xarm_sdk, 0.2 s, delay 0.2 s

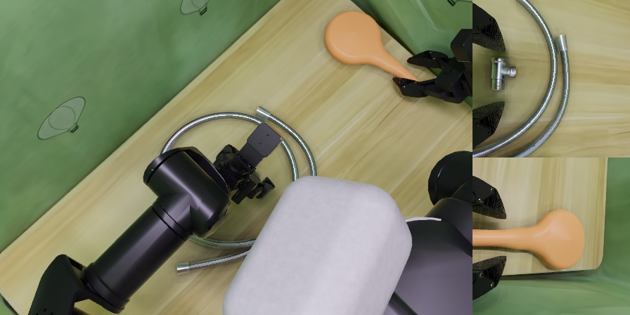R 203 -537 33, 69 8 -72, 11 -99 0, 54. L 282 -135 54, 4 -43 -90, -100 -3 -3, 71. Camera 155 39 1118, 15 -15 -98, -70 -71 0
right.set_servo_cartesian([202.8, -536.5, 33.5, -179.6, -43.7, 6.1])
right.set_gripper_position(493)
left.set_servo_cartesian([282.1, -134.6, 53.6, -178.0, -25.5, -88.9])
left.set_gripper_position(650)

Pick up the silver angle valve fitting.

right.set_servo_cartesian([205.2, -502.2, 83.1, -180.2, -41.6, 9.7])
right.set_gripper_position(502)
left.set_servo_cartesian([287.5, -127.1, 23.4, -178.0, -25.2, -88.8])
left.set_gripper_position(653)
